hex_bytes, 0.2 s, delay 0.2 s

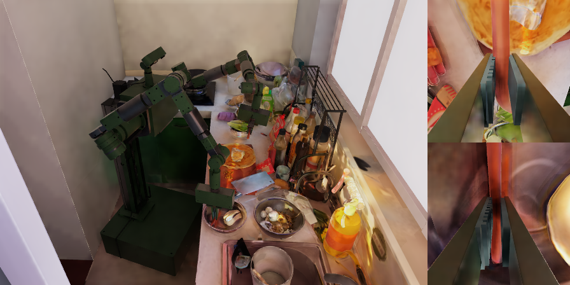R 6 1024 941, 1 100 -1, 96 -1 -28, 7. L 190 899 1420, -9 97 22, -96 -14 25, 11. Camera 1052, 0 56 83, 100 0 0

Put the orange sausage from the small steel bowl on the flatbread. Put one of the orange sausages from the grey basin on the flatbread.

800800800800800800FFF9857A492A7FE7FB800F26
